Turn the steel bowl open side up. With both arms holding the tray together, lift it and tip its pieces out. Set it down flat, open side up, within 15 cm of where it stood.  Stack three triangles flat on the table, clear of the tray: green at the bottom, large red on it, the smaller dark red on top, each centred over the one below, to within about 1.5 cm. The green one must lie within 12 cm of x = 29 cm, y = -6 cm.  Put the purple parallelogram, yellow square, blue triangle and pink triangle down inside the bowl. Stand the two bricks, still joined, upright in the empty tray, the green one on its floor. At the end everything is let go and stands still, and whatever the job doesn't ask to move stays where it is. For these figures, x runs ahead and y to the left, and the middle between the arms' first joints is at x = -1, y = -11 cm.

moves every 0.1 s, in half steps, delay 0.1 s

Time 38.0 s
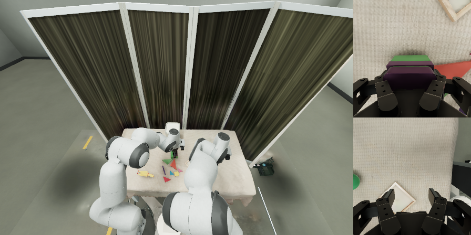C546 R566740362499600500495500400061e513627268 L495776400500600500505500400061e442638329

L584460464498464502490
L606480455498458500490
L612488457500454500490
L610504459500454502490
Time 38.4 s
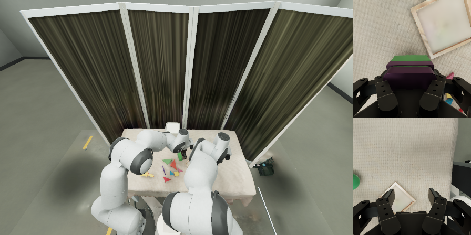C546 R566740362499600500495500400061e513627268 L514769391500600499533499406061e448637323

L612514459500456502490
L591524470500462500490
L571530477502468500490
L538532492502480500490
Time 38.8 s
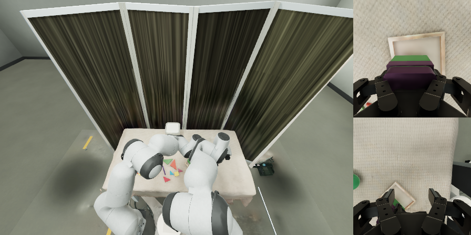C546 R566740362499600500495500400061e513627268 L536774381500600499560499420061e459642323

L522530497500492500490
L504520504
L500508508
L500502508
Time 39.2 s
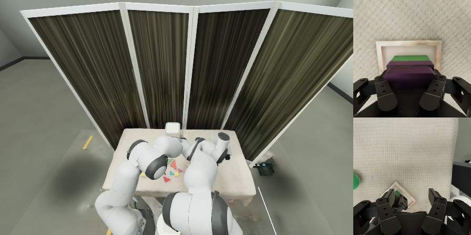C546 R566740362499600500495500400061e513627268 L540779380500600499565499424061e464646324

L500502506
L500502506
L500502506
L500502506
L500502506
L500502506
L500502506
L500502506
L500502506
L500502506
L500502506
L500502506
R516500495 L500502506502500500519
R532500493 L502502506502500500519
R565500485 L500502506502500500519
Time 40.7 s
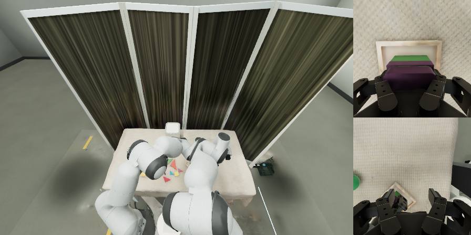C546 R568740361500600500495500400061e513626268 L540779380500600499565499424064e464646325

R585502482 L500498506500500500512
R595502482 L500476504
R589502484 L500460500
R566498489 L492418494500496500500
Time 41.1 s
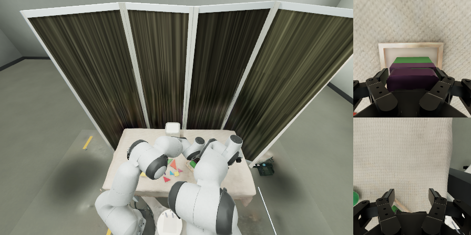C546 R583740358499600500495500400061e517624273 L540779381500600500566500424079e464647325

R548500492 L486388493500494500500
R520500497 L463376488500484500500
R506500502 L449388484498474500500
L427430479498464500460
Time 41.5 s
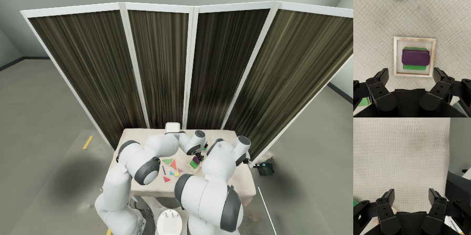C546 R593740355499600500495500400061e522622277 L535755380500600500572500431079e455634315

L417454478498458500460
L395490471500450500460
L382510467500444498460
L372540466502442498462
